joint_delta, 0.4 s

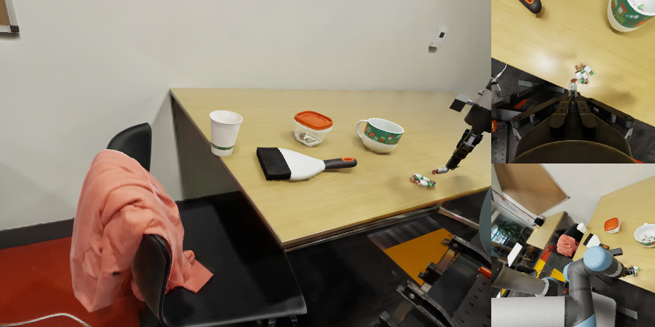R joints -247 -77 124 -138 -86 -77, 318 -369 109, 6 1 -100, 18 -98 0, 4. Camera 191 536 421, 60 -61 -51, -63 -76 16

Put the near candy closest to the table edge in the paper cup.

R524502480524470524496
